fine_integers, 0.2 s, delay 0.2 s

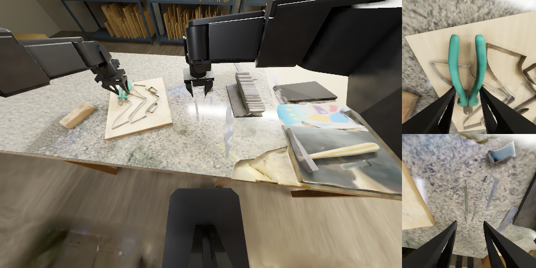R 592 33 90, 2 -1 -100, 11 -99 1, 48. L 664 399 41, 0 0 -100, 12 -99 0, 44. Base. Camera 220 26 406, 50 0 -87, -1 -100 0
59177,3324,8955,31301,1768,307,4849,66394,39861,4074,-31335,-1955,-28,4438,0,0,0

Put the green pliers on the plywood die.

59177,3447,7788,31338,1715,210,4730,66284,40040,3970,-31350,-2042,60,0,0,0,-5
